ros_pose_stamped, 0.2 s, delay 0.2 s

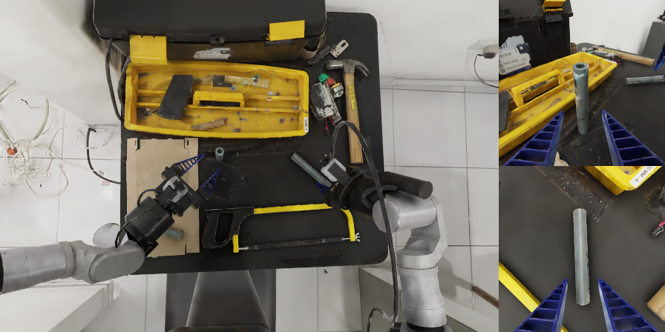R 315 -286 39, 28 34 -90, 77 -64 0, 42. L 343 33 102, 70 -68 -22, -69 -72 0, 53. Camera 285 7 870, 7 -10 -99, 1 -100 10
right_pose: {position: {x: 0.3146, y: -0.2859, z: 0.0392}, orientation: {x: -0.882, y: -0.412, z: -0.206, w: 0.095}}
right_gripper: {position: 0.0425}
left_pose: {position: {x: 0.3430, y: 0.0331, z: 0.1017}, orientation: {x: 0.724, y: -0.293, z: 0.579, w: 0.234}}
left_gripper: {position: 0.0527}

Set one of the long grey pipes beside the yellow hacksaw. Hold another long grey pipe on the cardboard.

right_pose: {position: {x: 0.3213, y: -0.2755, z: 0.0172}, orientation: {x: -0.882, y: -0.412, z: -0.205, w: 0.096}}
right_gripper: {position: 0.0373}
left_pose: {position: {x: 0.3660, y: 0.0115, z: 0.0953}, orientation: {x: 0.724, y: -0.293, z: 0.580, w: 0.232}}
left_gripper: {position: 0.0484}
